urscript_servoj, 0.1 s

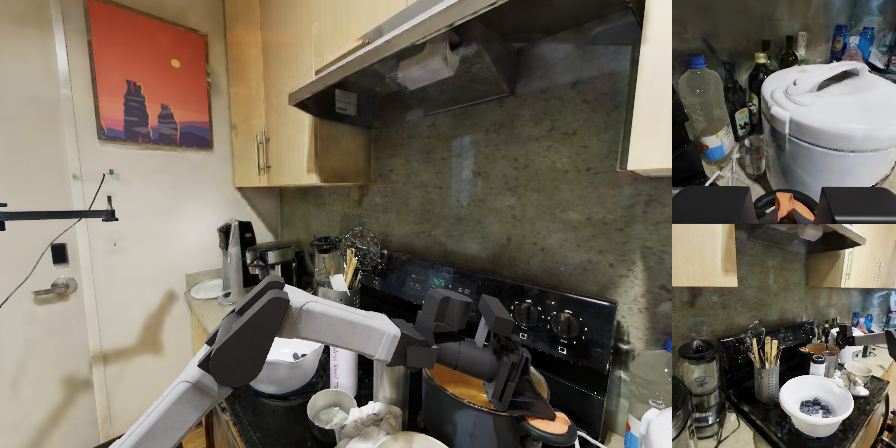R joints -32 135 112 9 32 7, 515 -417 172, 42 -88 -21, -90 -43 2, 10. Camera 11 -435 517, 73 67 -12, 67 -74 0
servoj([-0.5503, 2.3517, 1.9484, 0.1492, 0.5639, 0.1235])
rq_move(221)

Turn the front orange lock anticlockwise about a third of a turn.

servoj([-0.6050, 2.3083, 1.8611, 0.2302, 0.2323, 0.0380])
rq_move(239)
